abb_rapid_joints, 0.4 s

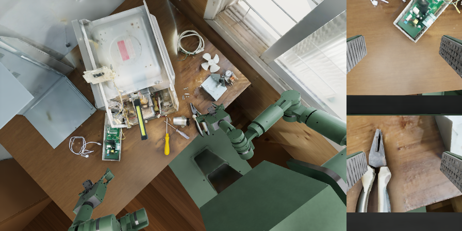R joints 131 -89 2 99 16 -103 -83, 360 -144 72, 42 -7 -90, -13 -99 2, 85. L joints -109 -85 108 -138 -6 140 -24, 388 449 240, 27 2 -96, 4 -100 -1, 85. Camera 385 54 1083, 4 -3 -100, -58 -82 0
T_ROB_R: MoveAbsJ [130.7,-89.2,1.5,99.2,16.1,-102.7,-82.8], vmax, fine, tool0;
T_ROB_R: g_MoveTo 85.2;
T_ROB_L: MoveAbsJ [-108.6,-85.4,108.1,-138.5,-6.1,139.8,-24.3], vmax, fine, tool0;
T_ROB_L: g_MoveTo 85.2;

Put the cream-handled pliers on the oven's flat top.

T_ROB_R: MoveAbsJ [133.3,-90.7,-3.3,98.8,17.3,-101.6,-77.8], vmax, fine, tool0;
